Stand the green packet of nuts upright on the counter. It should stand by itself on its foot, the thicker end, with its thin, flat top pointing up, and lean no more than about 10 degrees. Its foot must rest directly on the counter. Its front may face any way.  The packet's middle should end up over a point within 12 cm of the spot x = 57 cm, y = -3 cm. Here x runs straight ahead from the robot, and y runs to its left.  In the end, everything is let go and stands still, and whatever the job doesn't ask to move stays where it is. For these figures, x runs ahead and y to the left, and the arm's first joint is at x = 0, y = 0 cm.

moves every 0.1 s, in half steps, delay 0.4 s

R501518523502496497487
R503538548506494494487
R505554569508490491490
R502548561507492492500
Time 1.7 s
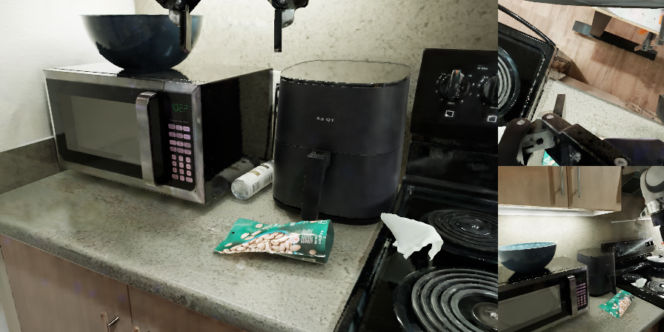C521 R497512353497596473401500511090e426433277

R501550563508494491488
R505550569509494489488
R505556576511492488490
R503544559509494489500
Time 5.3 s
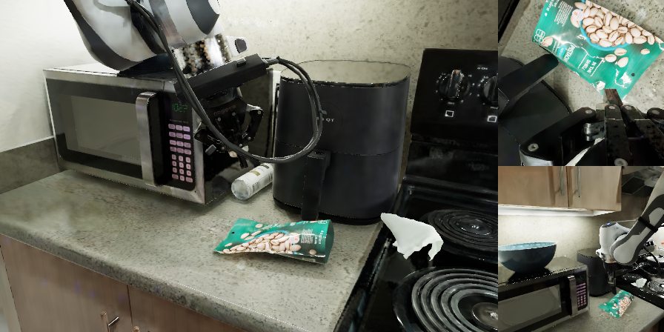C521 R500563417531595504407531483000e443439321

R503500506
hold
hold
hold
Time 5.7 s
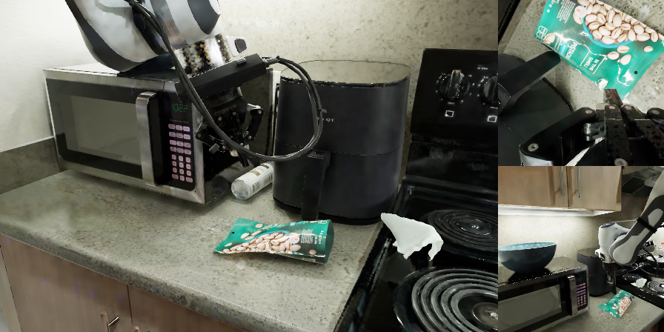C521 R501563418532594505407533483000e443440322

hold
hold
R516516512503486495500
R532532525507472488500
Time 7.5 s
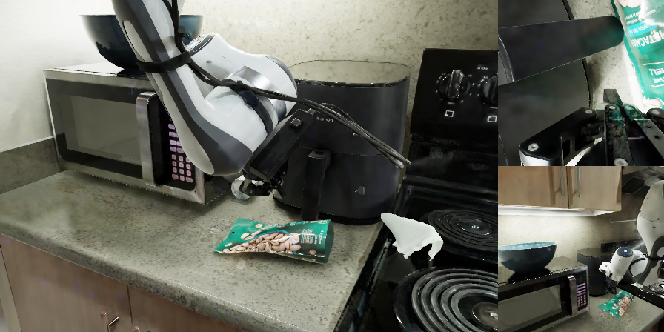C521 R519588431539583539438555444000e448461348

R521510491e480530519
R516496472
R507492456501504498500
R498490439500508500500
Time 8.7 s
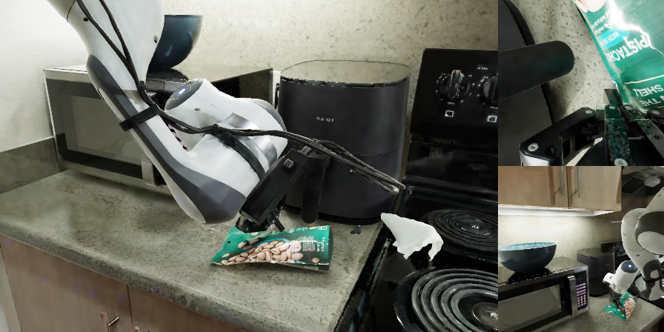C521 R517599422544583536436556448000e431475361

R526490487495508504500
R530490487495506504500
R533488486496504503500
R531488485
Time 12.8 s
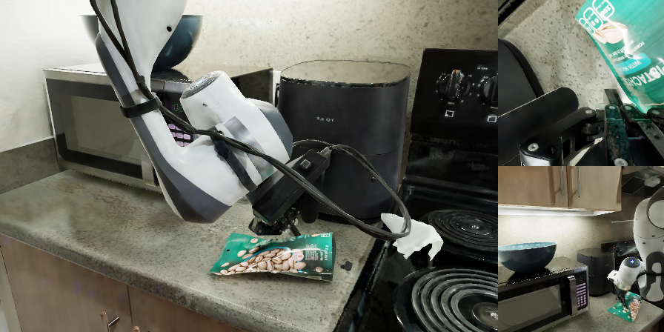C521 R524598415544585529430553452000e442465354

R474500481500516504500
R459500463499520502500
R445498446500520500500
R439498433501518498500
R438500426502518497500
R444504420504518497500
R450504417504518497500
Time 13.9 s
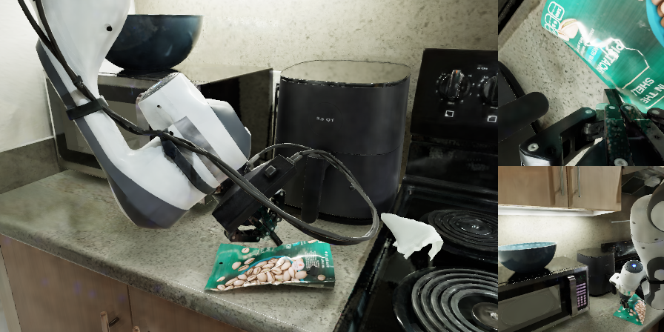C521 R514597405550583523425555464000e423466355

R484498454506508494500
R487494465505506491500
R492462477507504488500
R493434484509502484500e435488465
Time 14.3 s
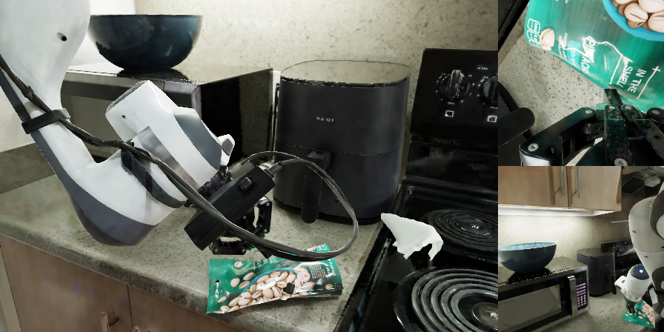C521 R509597396555581521425558470000e412469355

R478422478508504482500
R461424464506504481500
R440456439504506481500
R432482421502508480500
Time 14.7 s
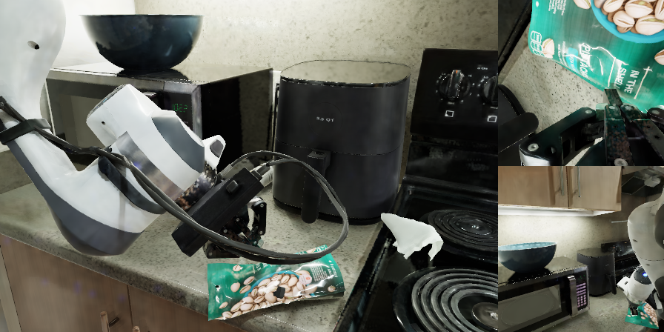C521 R509592394561576521428564474000e402471353

R431502411500512479500
R436506406501514478500
R436508409501514478500
R440508411504514477500
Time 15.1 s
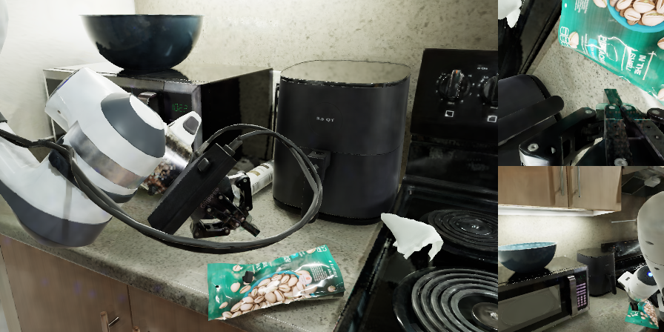C521 R502583391568569525434572479000e386472344

R440508411504514477500
R440506411504514477500
R442506412506514478500
R441514421506512478500
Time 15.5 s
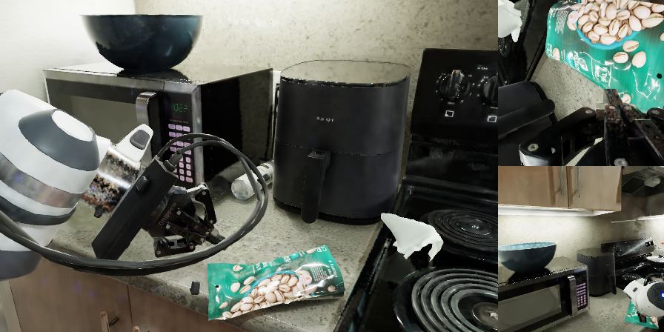C521 R491584381576562522440579483000e368480330

R444522432505510480500
R455524445504508481500
R471528458502508485514
R483532470500508488505
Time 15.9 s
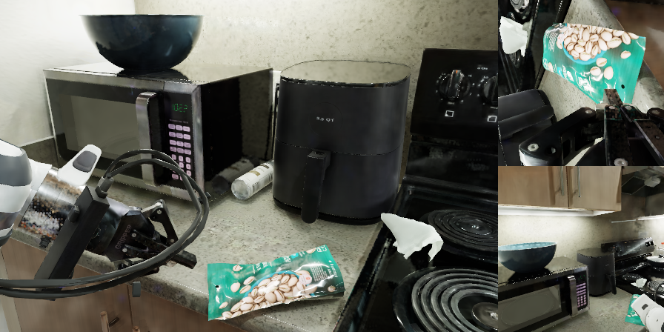C521 R481585372582554519448584488000e356486311

R492534477500506491500
R499532481498506495494
R505528482498506495510
R508526482497506496510
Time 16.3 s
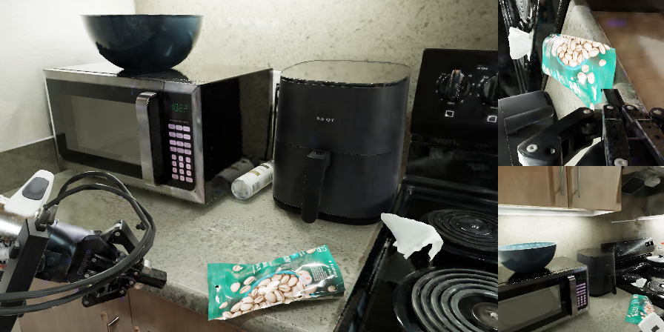C521 R472588366587546519455589491008e351491293

R510528483497506498510
R513530482498508499500
R515530481497508501500
R515528481497508501500
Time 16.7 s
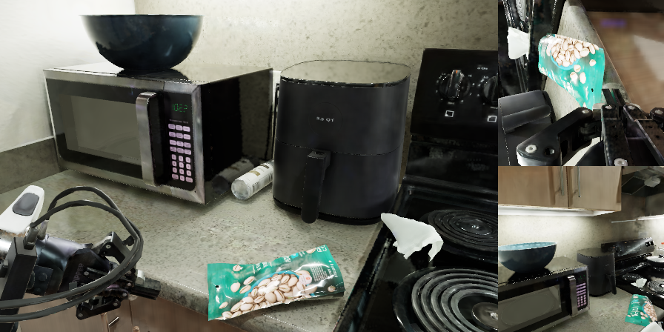C521 R470592366588543520458590492014e350496291

R513522482497506501537
R510518483497506501537
R508516482497506501534
R508514482497506501524
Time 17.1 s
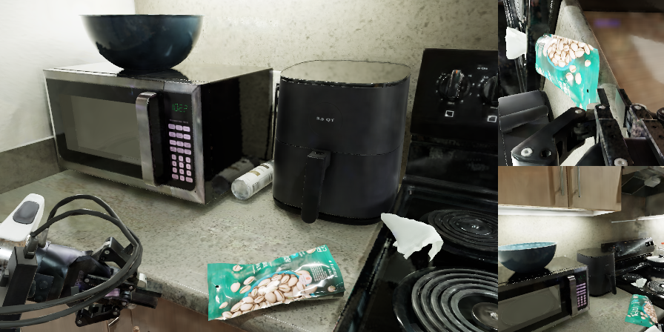C521 R471594366589542519458591493015e349498292

R508514482497506501514
R509512480497506501500
R509510484
R507508488
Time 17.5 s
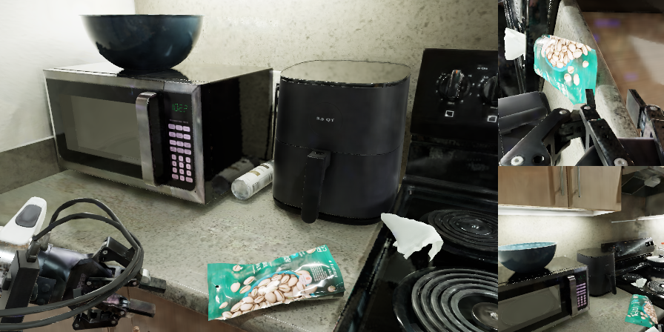C521 R471595366589542519458591493048e349499293

R501504494
R499502497
hold
hold
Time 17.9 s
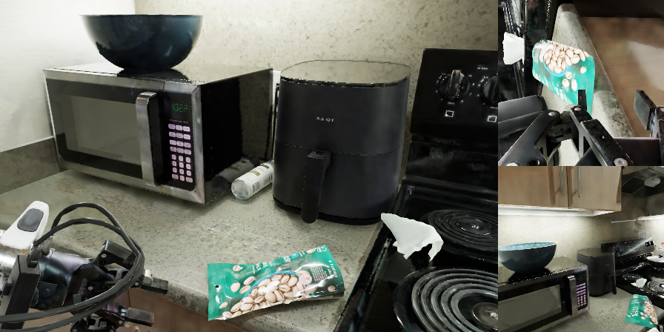C521 R472596364589542517458591493053e349499294

hold
hold
hold
hold
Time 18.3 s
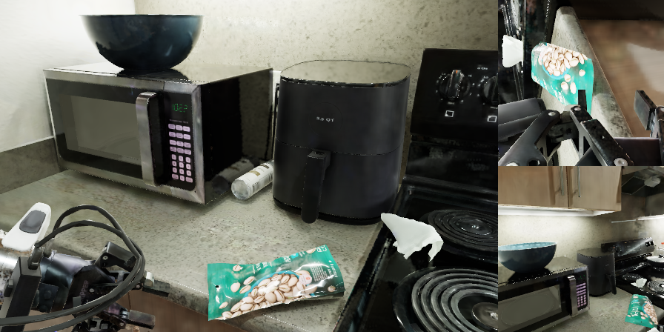C521 R472597364589543516458591493053e349500296

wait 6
R522504498499502502500
R547510499499504502500
R569514500499508502500
R582518505499508502500
R568516510
R563516515
R552514518497496498500
R548512516495494497500
R541510516495494497500
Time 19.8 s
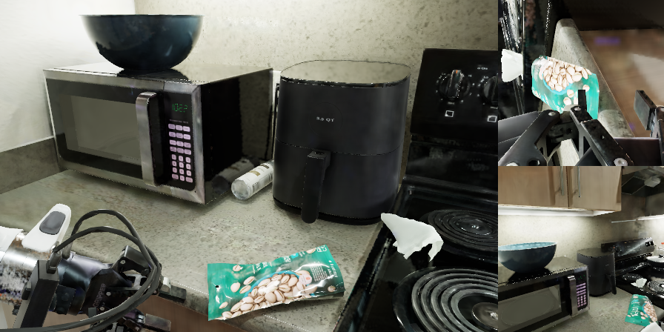C521 R481598362589544510456590497053e350501305

R539510517495492497500
R535510515495492497500
R533508514495492497500
R533508514494492499500
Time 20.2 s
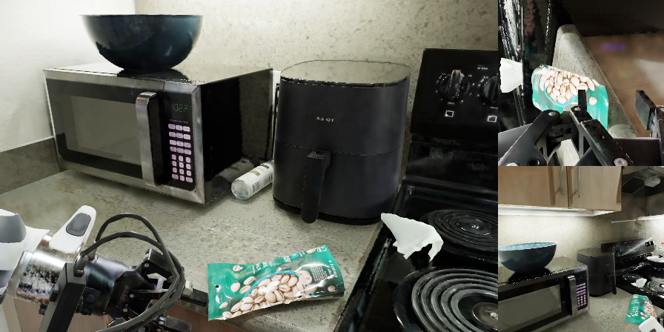C521 R486599362589544508456590499053e351505312

R533508514494492499500
R532508513494492499500
R525508512494492499460
R521506512494490499460
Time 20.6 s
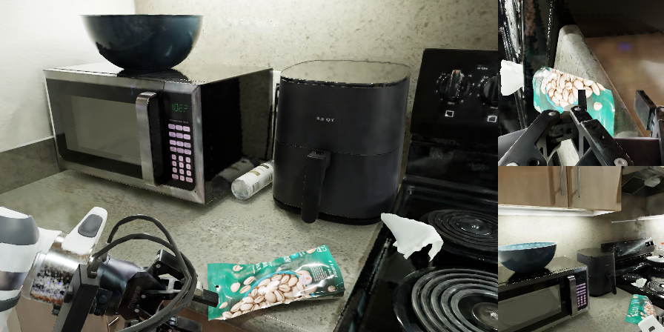C521 R490600363590543508457590500053e353508316

R515506511494490499460
R513506510492490498462
R511506509492492498472
R511506509494492499482
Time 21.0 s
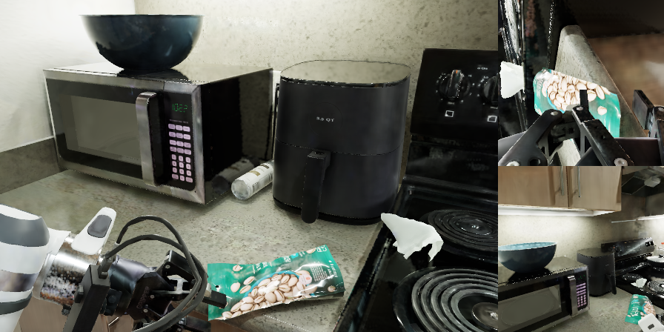C521 R492600363590543508457590500044e353509319

R511504509494492499487
R508506507496494500487
R504506505496496500488
R498506503
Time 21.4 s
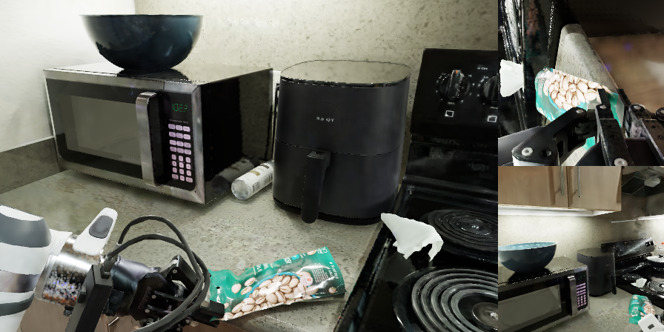C521 R493600363590543509457590498013e354511319

R496506503
R495506502
R494504499
R494504499
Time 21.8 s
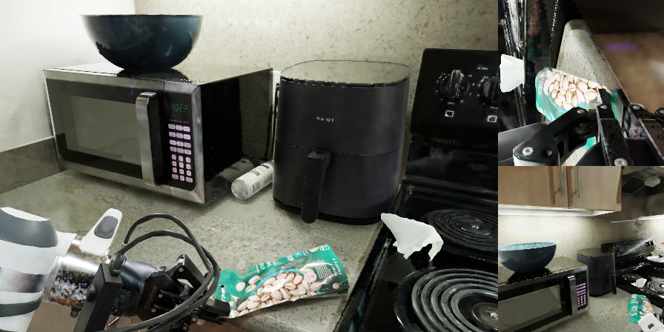C521 R494600364590542511458591496012e354513320

R494504499
R494504499
R496502500
R496502500
R497502498
R497502498
R497502498
R497502498
R497502498
R497502498
R497502498
R497502498
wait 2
R502460501500502504490
R502418505501502510490
R507382513501502519490
R512356511502504524490
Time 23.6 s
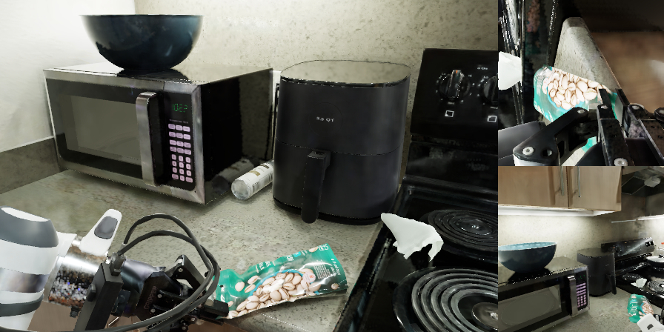C521 R494601365590543511458590495012e354511321

R517354510502508533490
R515364511502508542491
R512380516501508551493
R508396518500508557494
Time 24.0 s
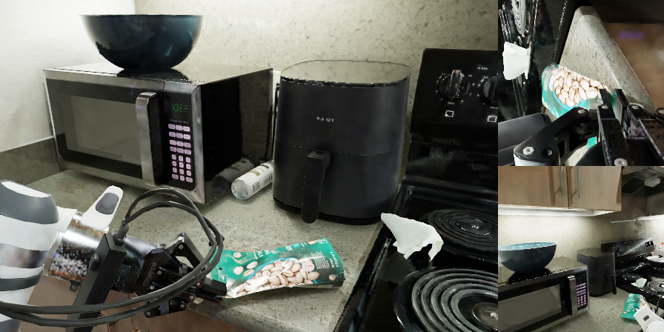C521 R494589370587547513453588492009e358498322

R497420521500508562495
R488440530501506563495
R482454540501502563496
R483456550501500560496
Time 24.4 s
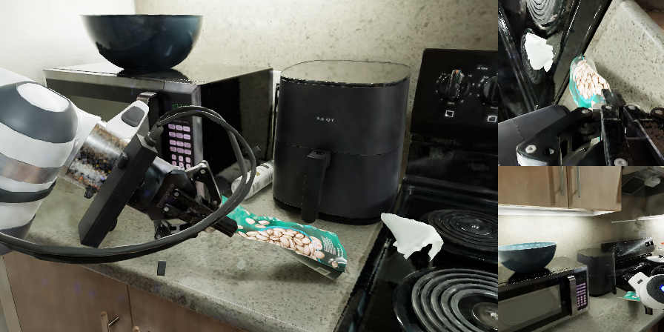C521 R499567375578562511438578493005e372467320

R487456557503500557496
R488454562504500555496
R487456564506500554496
R486456566506500554496
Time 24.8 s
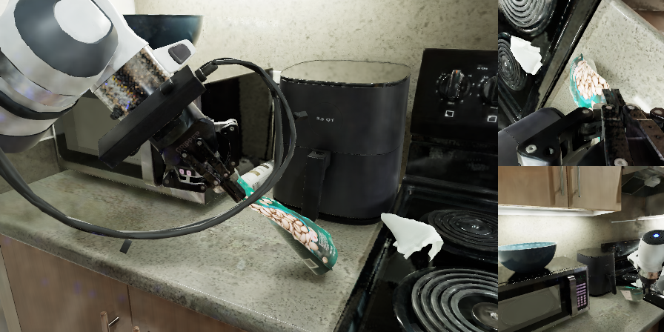C521 R499559377556583508418556493005e395443309

R485460563506500551496
R479466562507500550496
R476472555506500538496
R471476552505500540496
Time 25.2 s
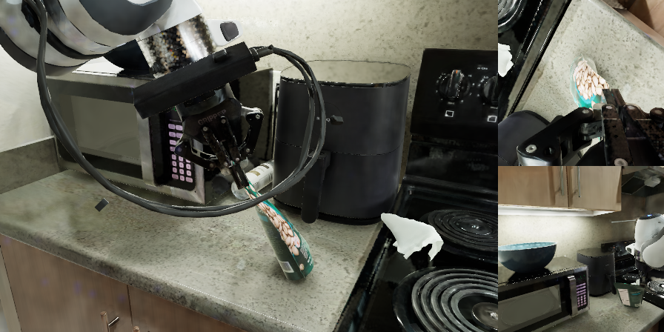C521 R501555380531595506405531493005e413434302

R467480550504500546496
R465480547504500537496
R467480546505500524496
R468480541505500512496
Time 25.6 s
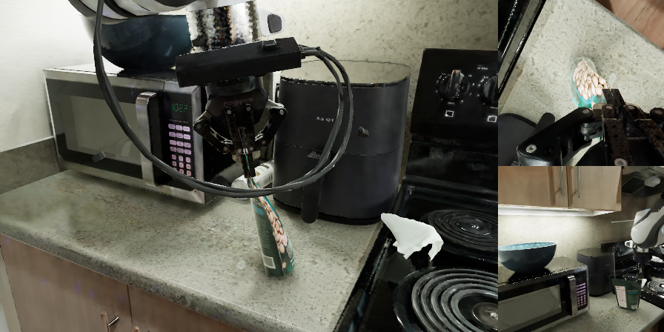C521 R503554383511599506401511494005e425433302

R463478537505500507496
R464476532504500505496
R464476532
R464476531
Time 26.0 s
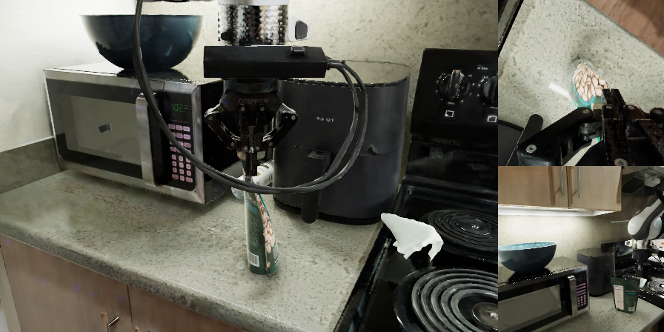C521 R503554385497600506400498494005e432433303

R471476527
R486476520
R501476510
R510478503
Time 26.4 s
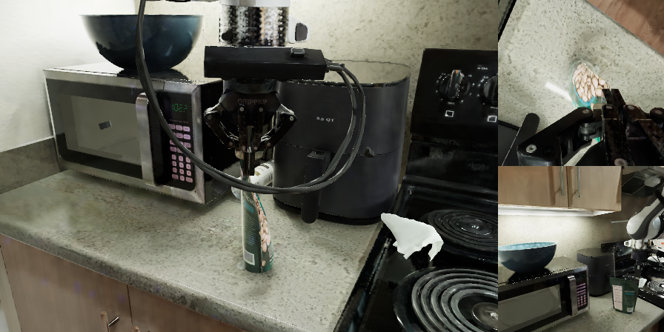C521 R500554387495600506400495494005e433433304

R511484497
R505490496
R500496496
hold
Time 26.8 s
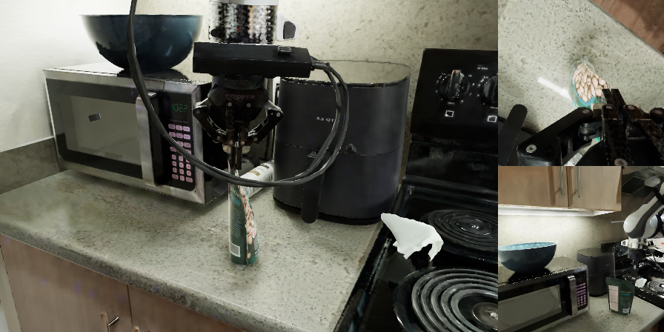C521 R497552390494599508400494493005e432433304

R499502497
R499504497
R499504497
R498504499
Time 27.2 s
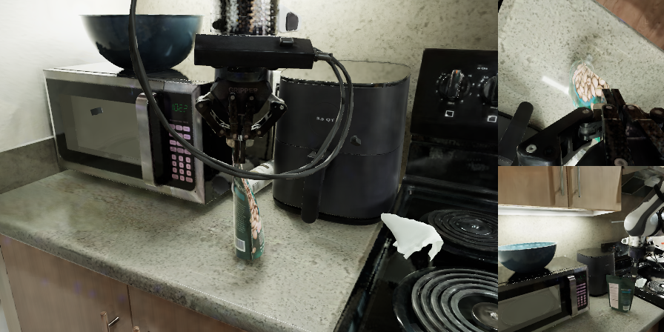C521 R498551389495600508400495494005e431433303

R498504499
hold
hold
hold
hold
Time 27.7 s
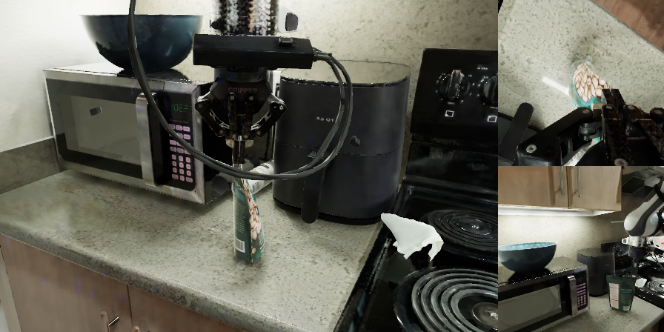C521 R498551389495600508400495494005e431433303

R502506501499498502496
R502512501497498505496
R502514501497500505496
R502518501496500507496
R503522502495498509496
R503520502494498506496
R507520504494498506496
R509520505495498504496
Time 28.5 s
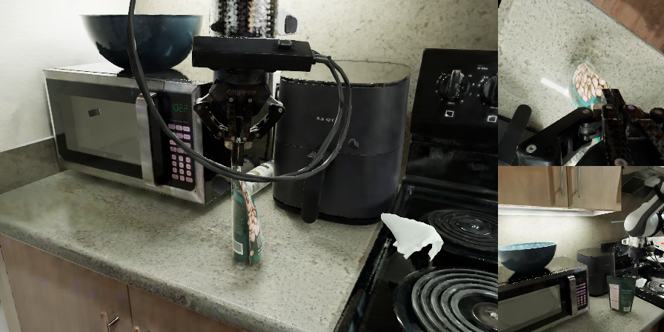C521 R498552389494600507400494495005e431433303

R511516504
R511522504
R510528503
R500500500500500500496
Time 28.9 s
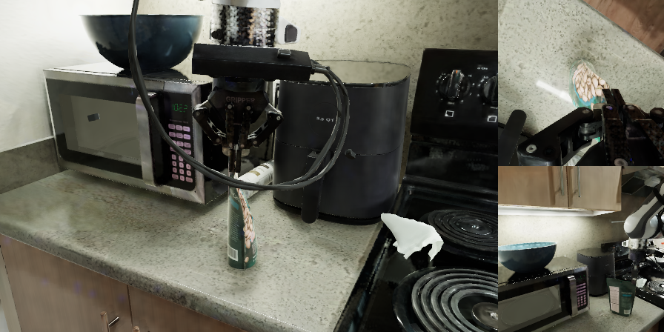C521 R497554388492599506400492495005e433433304

hold
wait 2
R504500497
R504500497500500500528
R502500497500500500528
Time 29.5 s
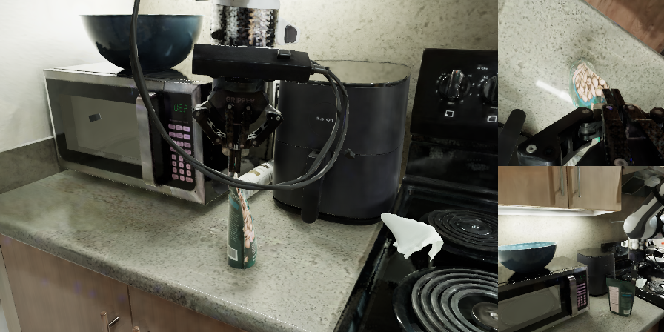C521 R496554389492599506400492495005e433433304

R501502498500500500526
R498502499500500500516
R498504499499500502506
R498504499
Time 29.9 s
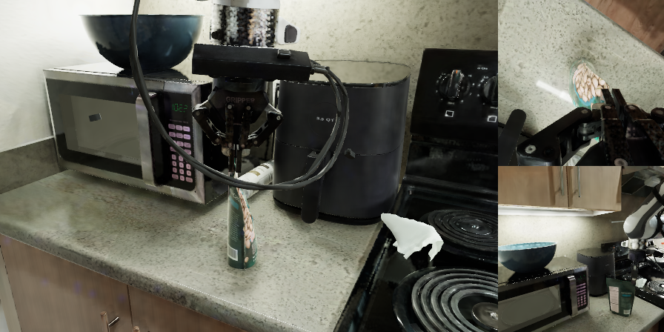C521 R497554389492599506400492495011e433433304

R498504499
R498504499
R497504501
hold
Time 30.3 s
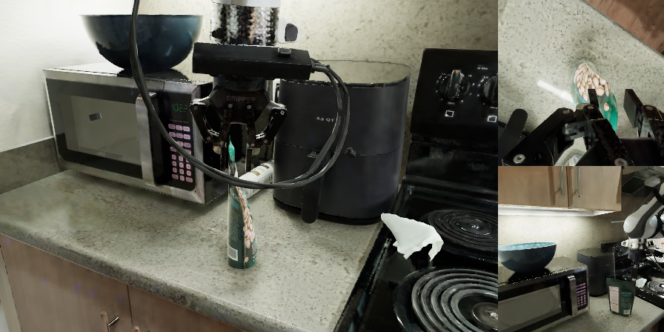C521 R497554389492599506400492495033e433433304

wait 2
R502484501500500500518
R503466499500500500518
R506430497500500500525
R509398496500500500515
R511374492501498498507
R512366491
R509400492
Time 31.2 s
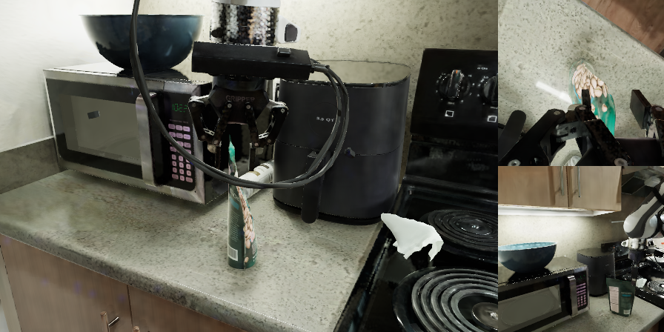C521 R497552388491599506400491496053e431433303

R507440492
R503472495
R503490495
R504492497
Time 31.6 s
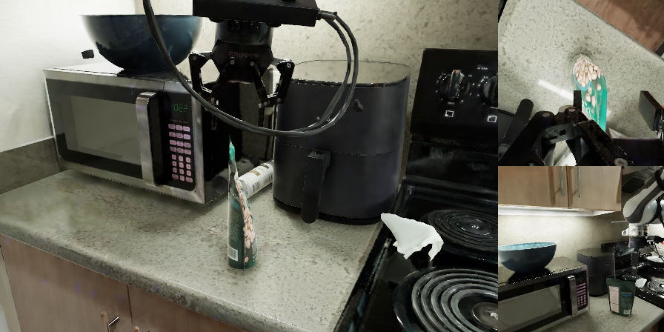C521 R498535388492599505400492497061e425433302

R504492497
R504492497
R503492499
R500494500
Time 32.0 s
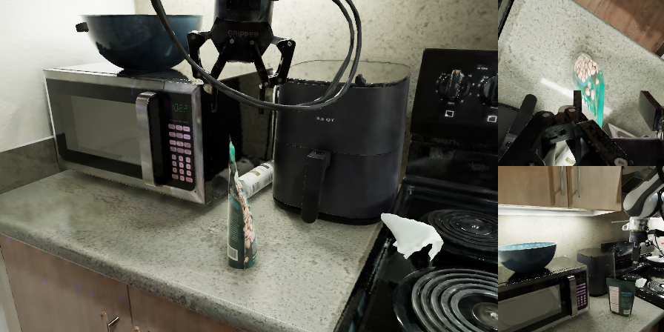C521 R498533387492600505400492496061e423433301

R499496502
hold
hold
hold
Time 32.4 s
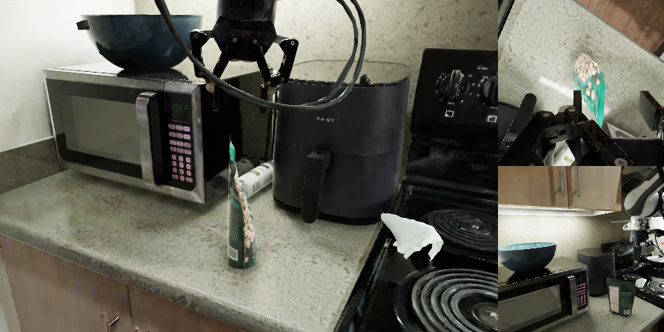C521 R499532387491599506400492495061e423433301

hold
hold
hold
hold
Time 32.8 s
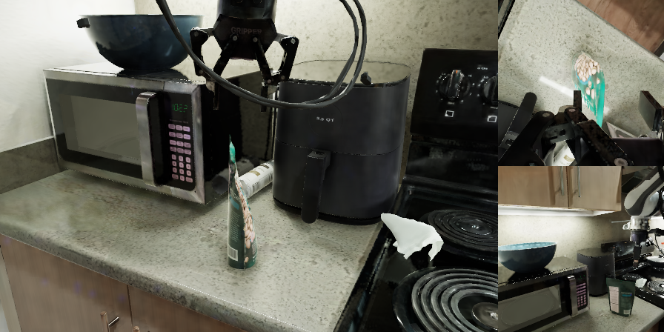C521 R499532387492599506400492495061e423433301

hold
hold
hold
hold
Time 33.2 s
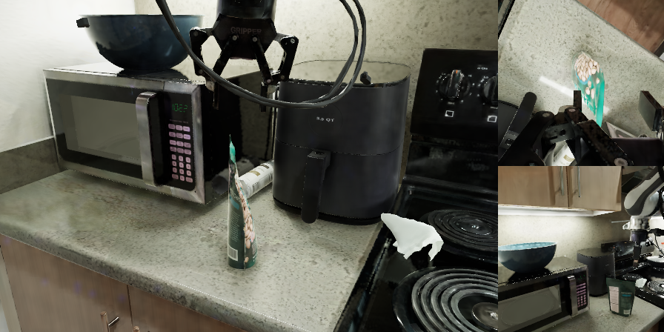C521 R498532387492599506400492495061e423433301

hold
hold
hold
hold
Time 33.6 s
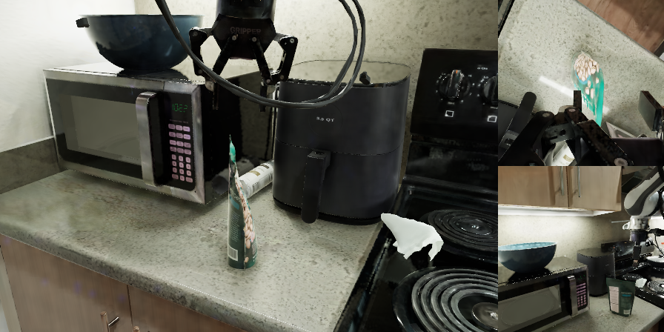C521 R498532387492599506400492494061e423433301

done
